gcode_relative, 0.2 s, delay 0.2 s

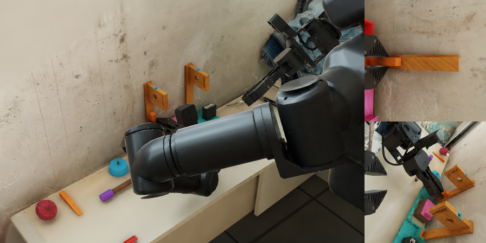R 359 -44 172, 25 73 -64, 65 -62 -45, 25. L 538 146 74, 97 0 -26, 0 -100 1, 14. Camera -318 775 904, 60 -51 -61, -65 -76 0

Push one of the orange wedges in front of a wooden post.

T1 G91 G1 X0.0 Y0.0 Z0.0 A0.0 B0.0 C0.0 S26.0
T2 G91 G1 X0.6 Y-0.5 Z2.6 A-0.3 B-0.3 C0.0 S26.7
